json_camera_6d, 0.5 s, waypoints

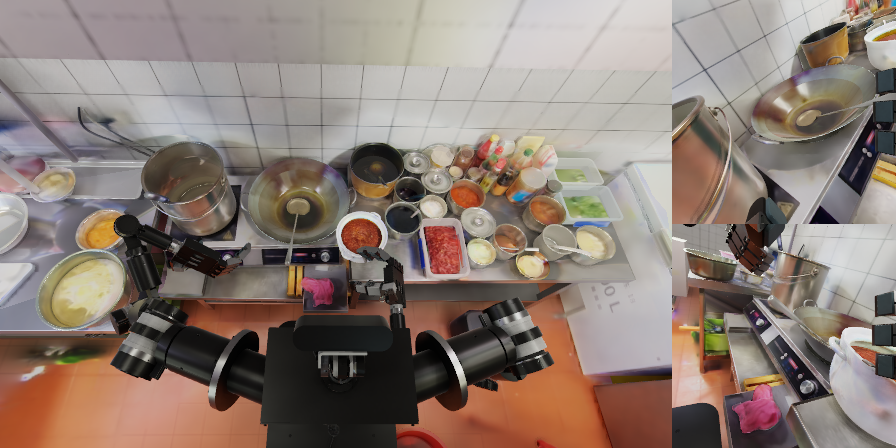R 78 184 1228, -91 16 38, -28 43 -86, 114, tips -112 -40 144, -161 -174 131, -136 -195 131, -109 -214 123. L -450 71 1286, -1 -64 77, 100 2 3, 114, tips -112 41 144, -161 174 130, -136 197 130, -109 216 122. Camera 1367, 2 -47 -88
{"right": {"position": [0.078, 0.184, 1.228], "rotation": [0.302, 0.886, 0.351, -0.279, 0.435, -0.856], "gripper": 0.114, "thumb": [-0.112, -0.040, 0.144], "index": [-0.161, -0.174, 0.131], "middle": [-0.136, -0.195, 0.131], "ring": [-0.109, -0.214, 0.123]}, "left": {"position": [-0.450, 0.071, 1.286], "rotation": [0.035, -0.769, -0.638, 0.999, 0.021, 0.030], "gripper": 0.114, "thumb": [-0.112, 0.041, 0.144], "index": [-0.161, 0.174, 0.130], "middle": [-0.136, 0.197, 0.130], "ring": [-0.109, 0.216, 0.122]}}

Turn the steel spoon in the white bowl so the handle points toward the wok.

{"right": {"position": [0.051, 0.190, 1.223], "rotation": [0.361, 0.855, 0.371, -0.204, 0.461, -0.864], "gripper": 0.114, "thumb": [-0.112, -0.040, 0.144], "index": [-0.161, -0.173, 0.131], "middle": [-0.136, -0.195, 0.131], "ring": [-0.109, -0.214, 0.123]}, "left": {"position": [-0.450, 0.072, 1.287], "rotation": [0.034, -0.769, -0.638, 0.999, 0.020, 0.030], "gripper": 0.114, "thumb": [-0.112, 0.041, 0.144], "index": [-0.161, 0.174, 0.130], "middle": [-0.135, 0.196, 0.130], "ring": [-0.109, 0.215, 0.122]}}
